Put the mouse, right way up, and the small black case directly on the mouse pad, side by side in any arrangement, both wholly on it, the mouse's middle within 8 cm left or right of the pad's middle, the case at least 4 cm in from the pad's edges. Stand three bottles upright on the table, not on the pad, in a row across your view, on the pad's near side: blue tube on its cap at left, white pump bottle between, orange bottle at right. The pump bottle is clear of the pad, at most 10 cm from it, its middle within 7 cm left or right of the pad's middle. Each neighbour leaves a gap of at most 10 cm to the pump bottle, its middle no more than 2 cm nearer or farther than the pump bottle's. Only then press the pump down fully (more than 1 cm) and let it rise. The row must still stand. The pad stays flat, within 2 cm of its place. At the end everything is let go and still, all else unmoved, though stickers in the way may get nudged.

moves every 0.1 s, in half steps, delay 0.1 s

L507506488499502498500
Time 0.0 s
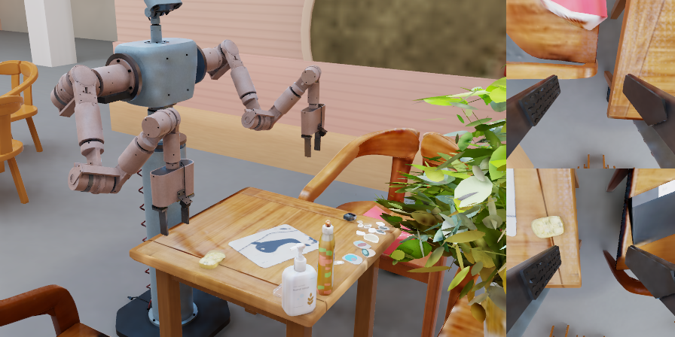C520 R445679615499600502444501417082e397645622 L564678788502600501448502414082e514646790

L514510478499502496500
L526524449494506492500
L536534425491510487500
L541542403485512478500
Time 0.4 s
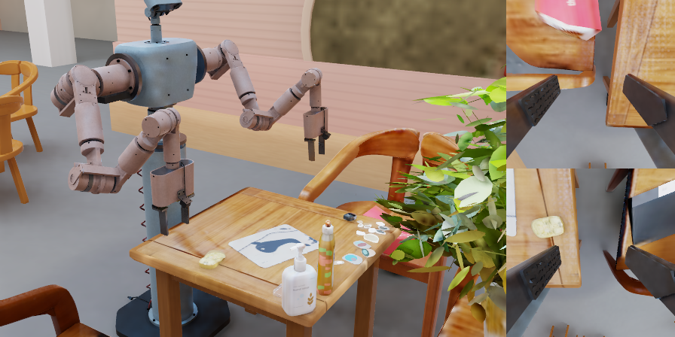C520 R445679615499600502444501417082e397645622 L569681779507600497446501416082e511646789

L542548387482514473500e465540519
L534550383477512470500e459552535
L531550385475512466500
L526548384472508466500
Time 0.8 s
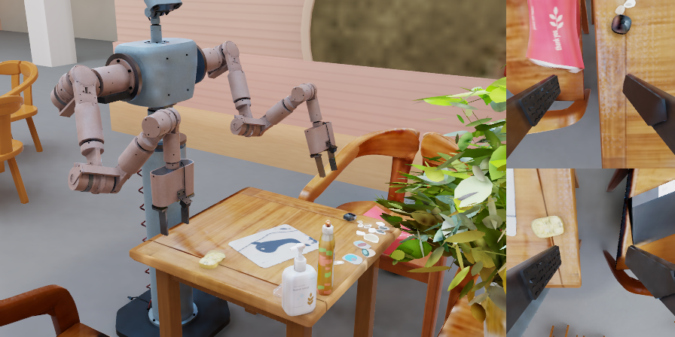C520 R445679615499600502444501417082e397645622 L578691754527594480439500421082e503654791

L521542377471506464500e442552546
L522546396477506472500e469544554
L522552418484506477500
L521542449491502487500
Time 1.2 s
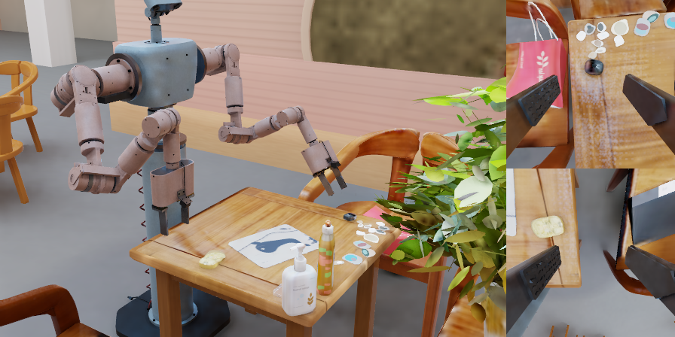C520 R445679615499600502444501417082e397645622 L584699730546579460436499423082e494662798

L513534477e530506533
L507516493e532506529
L505504504
hold
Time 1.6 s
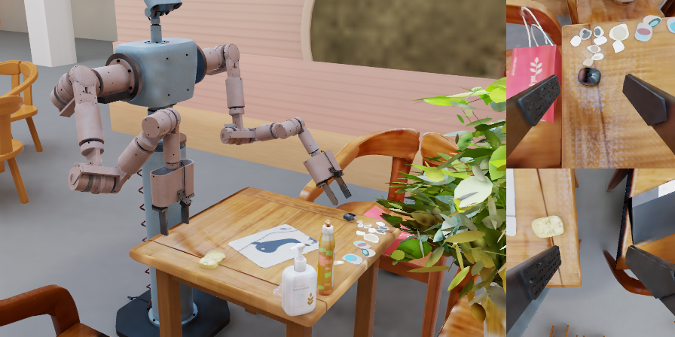C520 R445679615499600502444501417082e397645622 L587704725549577458436498423082e496664803

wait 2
L502504503502506499494
L507508503502510499494
L514516503500518500500e554502555
L518522502500528500500e571496570
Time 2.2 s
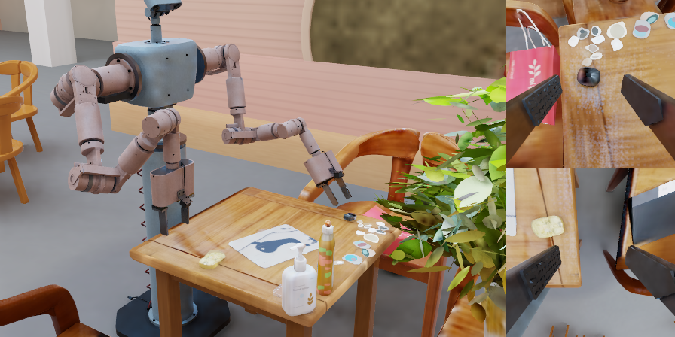C520 R445679615499600502444501417082e397645622 L587705724546577455431499428078e499664805

L531536499502522499500
L533546485500510500500
L526544478
L520538477
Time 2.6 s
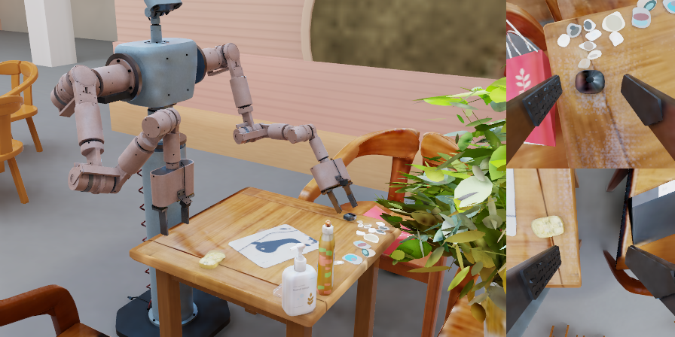C520 R445679615499600502444501417082e397645622 L592713721540577449422499437077e509662812

L515526483
L510516486
L506508494500500500460e513494505
L502502499500500500460e509498511
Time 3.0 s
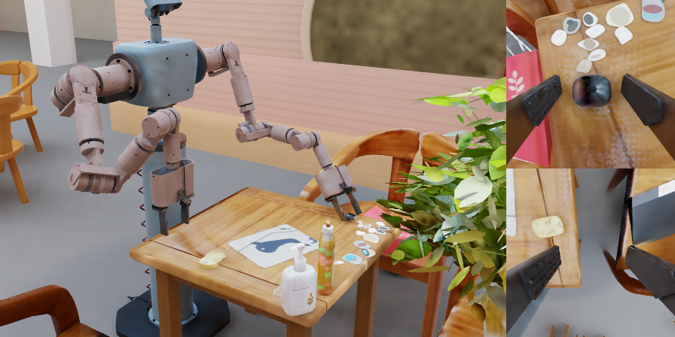C520 R445679615499600502444501417082e397645622 L595718718539577449422499437065e512659809

L502500503501502497484
L501500502502500499488
L501500502502500499488
L500500500500500500488
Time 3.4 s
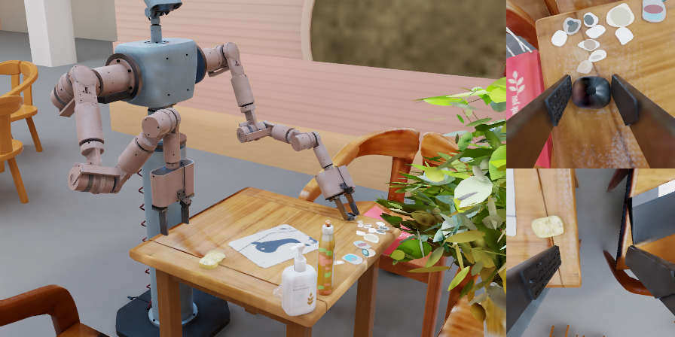C520 R445679615499600502444501417082e397645622 L595718718540577449422499438049e513659810

L498494501
L500486500
L500472500
L500462500
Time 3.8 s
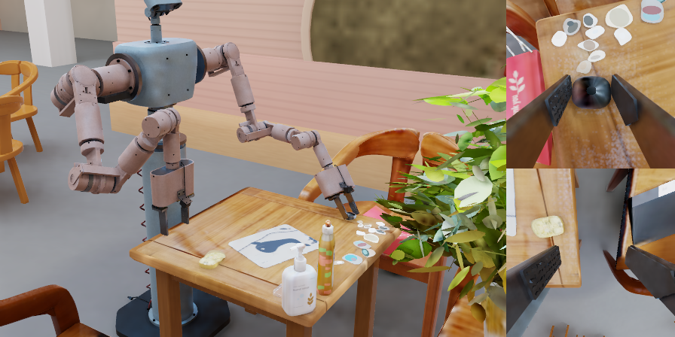C520 R445679615499600502444501417082e397645622 L595717718539577450422499438049e513659810

L502468499
L502478499
L500490500e508498509
Le507500510
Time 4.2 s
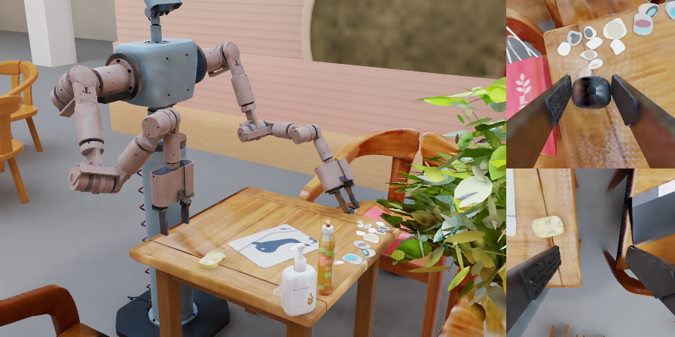C520 R445679615499600502444501417082e397645622 L595711718539577450422499437049e514658810

hold
hold
hold
L492498496500502500490
L483498490500506500490
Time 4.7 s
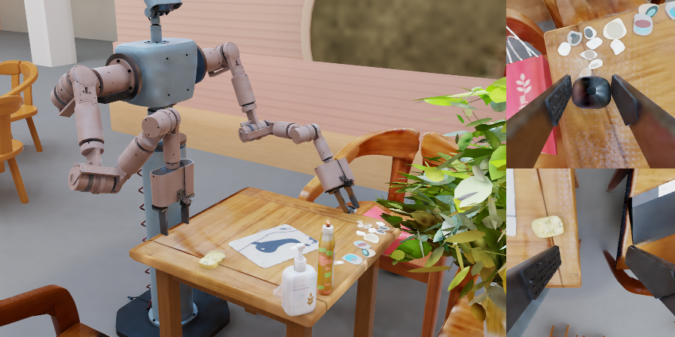C520 R445679615499600502444501417082e397645622 L595711718539577450422499438049e514658811

L462498475500510500490
L445494462500514500490
L421494447500520500490
L406492435500524500490
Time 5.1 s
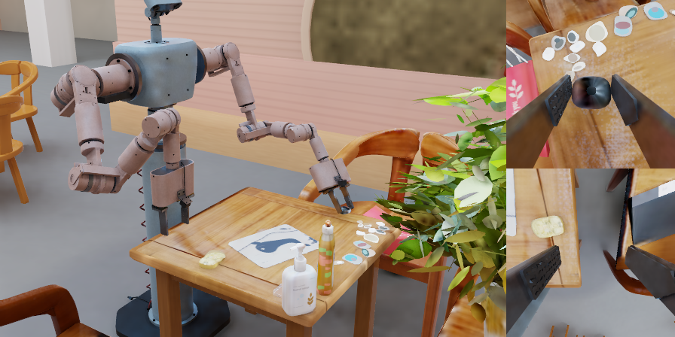C520 R445679615499600502444501417082e397645622 L586709712535577446417500445049e513659810

L398492431500524500490
L395490431500524500490
L395494431498526501490e496496483
L397494429498526501490e503492483
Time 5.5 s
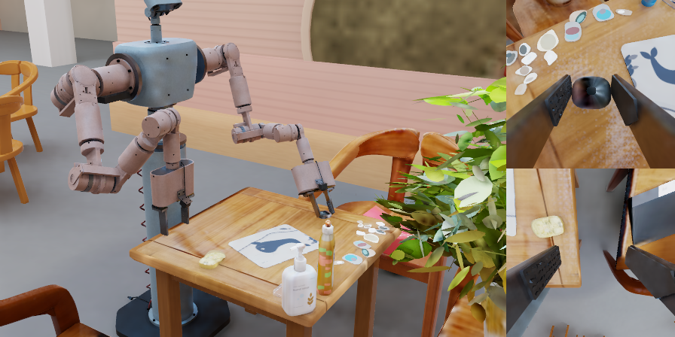C520 R445679615499600502444501417082e397645622 L565708697525577441408500461049e508660805

L398496431500526500490
L397496429500526500490
L403500435500524500490
L415504442500520500490e504484471
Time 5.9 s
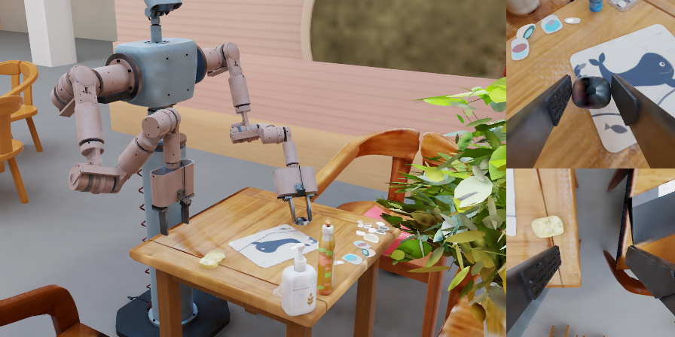C520 R445679615499600502444501417082e397645622 L543707683513576437402500479049e507658800

L439522459500514500490e512486485
L461538474502510499490
L481544489
L492540496
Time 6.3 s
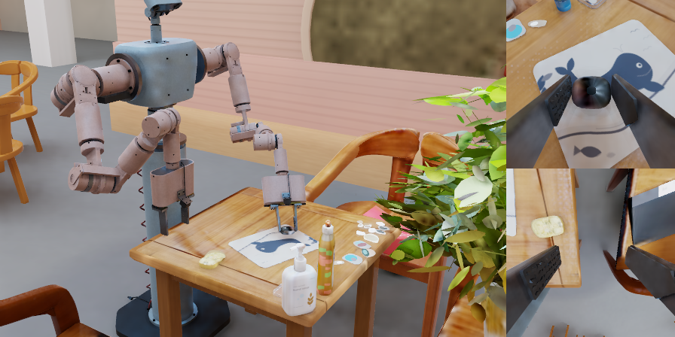C520 R445679615499600502444501417082e397645622 L532712675507577436401500488049e507656796

L496528498e517496508
L498520501e526492509
L504510502
L504504502
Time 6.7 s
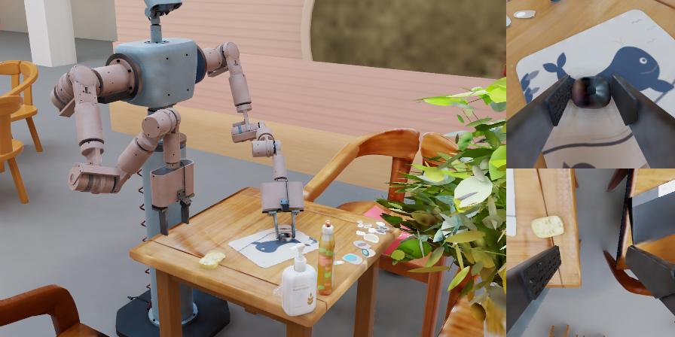C520 R445679615499600502444501417082e397645622 L531717674507577436401499489049e509655796

L501502502500500500526
L500500500500500500526
L500500500500500500510
hold
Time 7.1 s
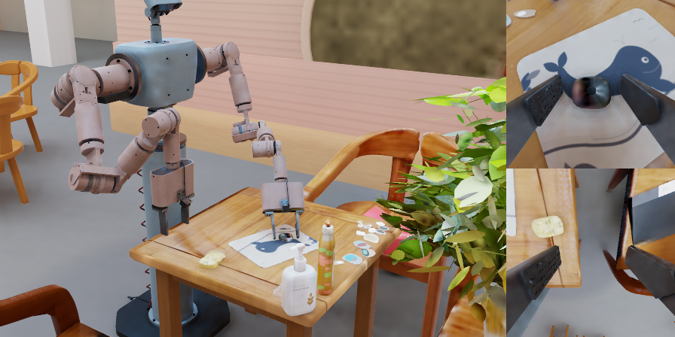C520 R445679615499600502444501417082e397645622 L531718674507577436401499489074e509655796

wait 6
R506502506500506500500 L498492508
R512506511500514500500 L498482516
R527512523500528500500 L503464534
R540518534499542498500e521506524 L509452549503498501500
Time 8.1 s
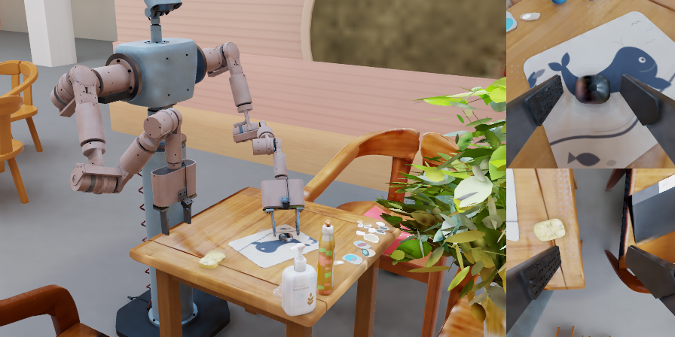C520 R447680616499600501437501422082e399646624 L531714677507576436401500489074e511656799

R549520544498550497500e526510535 L534446569507492500500
R551522548496554498500 L555440581510488501500
R552522552495556496500 L568440587513486501508
R550520556493556497500 L574442588516486502508
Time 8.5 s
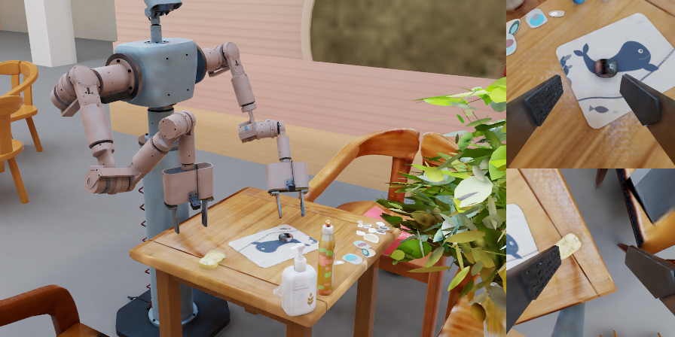C520 R457684624501600499411500455082e406648633 L538703692510581442402499483077e517656807

R545522556492556498500 L574440588516486502500
R542522556489556498500e530510566 L574438585514484503500
R537526555487554499500e526506564 L572438586514484503500
R535528551487550502500 L571436587512486504500
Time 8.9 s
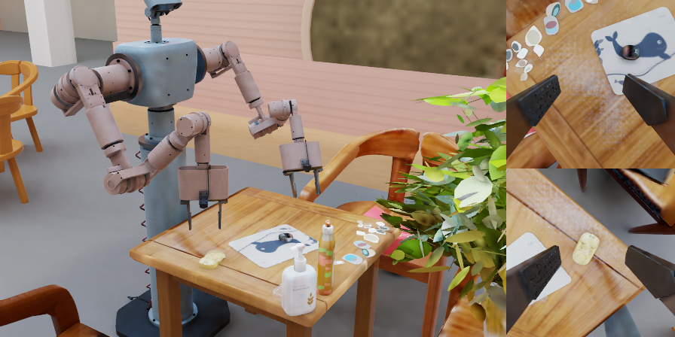C520 R466689635500600490400500499082e413652648 L553691711513587452404499472082e527649811

R525538541489540502500 L571436587512486504500e536466514
R517546529492528503500 L574438588512484504500e531466510
R507544514497516502500 L570438586509484503500
R502536503 L571438587509484503500
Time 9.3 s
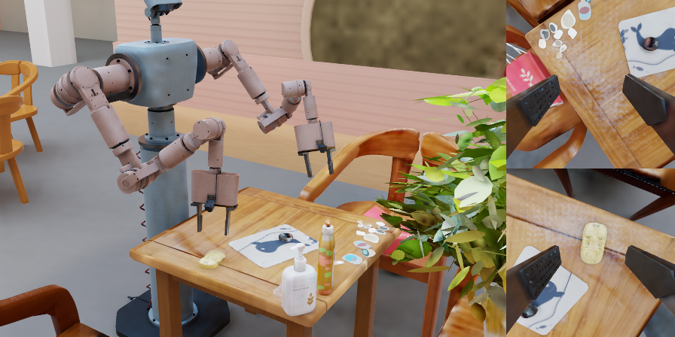C520 R471697642496599483404500526082e416653660 L568678730515591462408499461082e535642815

R499520498 L569438588509484503500
R498506501 L569436588507484503500
L569436588507484503500
Re497498485 L567436590507482503500e528456517
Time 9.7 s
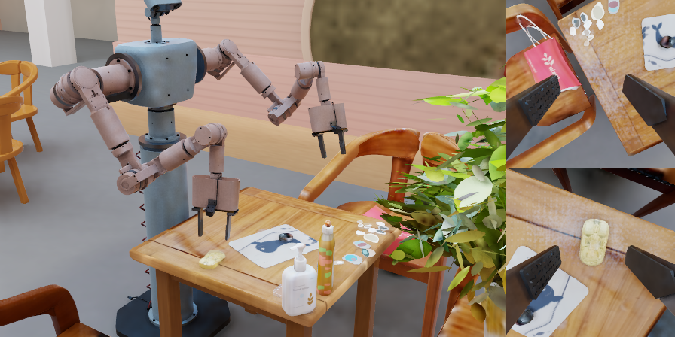C520 R471700642495599484404500527082e415654661 L582665748516594470413499451082e543632821

Re496498483 L561444580504484502500e521462513
L550452567502488503500
L534466547504492502500
L522478529503494501500
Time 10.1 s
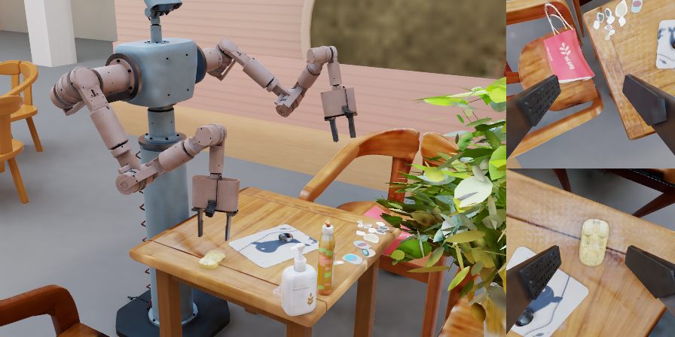C520 R471701642495599484404500527082e415654660 L593655764517595475418499443082e548625824

L511490512
L504496502
L500500500
hold
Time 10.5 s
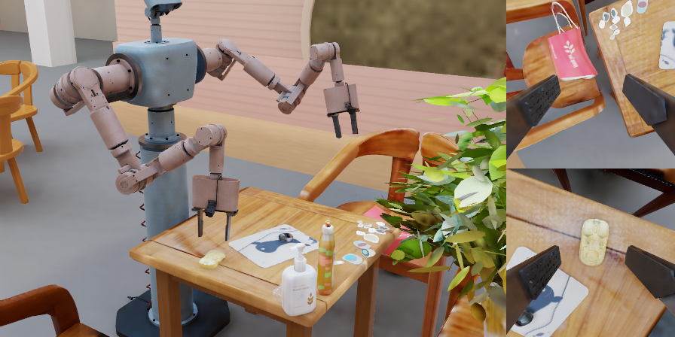C520 R471701642495599484404500527082e415654660 L595653766517596476419500441082e549622825

hold
R499512498500502500500
R500524500500504500500
R496552498500506500500
R493576497500508500500
